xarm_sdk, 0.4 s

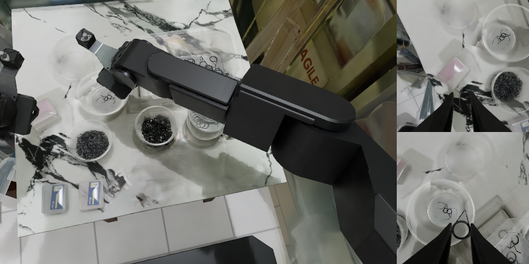R 595 121 94, 40 30 -87, 73 -67 10, 24. L 529 296 118, 38 -18 -91, -43 -90 0, 22. Camera 215 79 718, 32 -17 -93, -21 -97 10
right.set_servo_cartesian([594.9, 121.2, 94.4, 173.3, -29.2, 50.7])
right.set_gripper_position(207)
left.set_servo_cartesian([529.2, 295.8, 117.6, -179.9, -24.9, -25.4])
left.set_gripper_position(189)

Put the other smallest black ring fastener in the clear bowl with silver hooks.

right.set_servo_cartesian([588.8, 144.7, 73.0, 172.2, -29.0, 54.7])
right.set_gripper_position(165)
left.set_servo_cartesian([529.3, 295.8, 117.7, -179.8, -24.9, -25.4])
left.set_gripper_position(187)
